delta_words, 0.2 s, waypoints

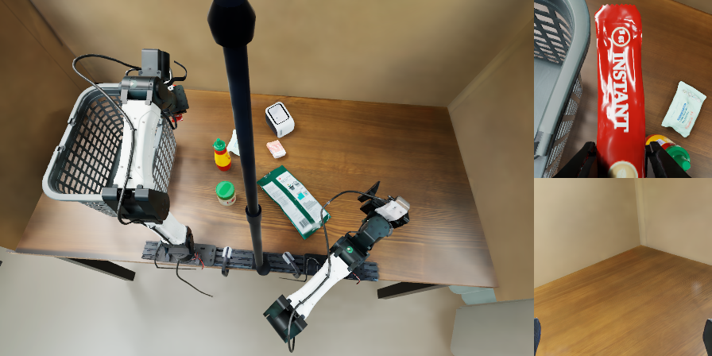R 400 793 361, 60 3 80, 79 18 -59, 102. L -267 651 585, -7 82 57, 96 -9 25, 25. Camera 988, 1 88 47, 100 -2 0

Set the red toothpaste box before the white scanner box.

R right 0 tipaway 0 open 1 L right 58 up 6 away 6 tipaway 2 ccw 8 tipright 2 close 6
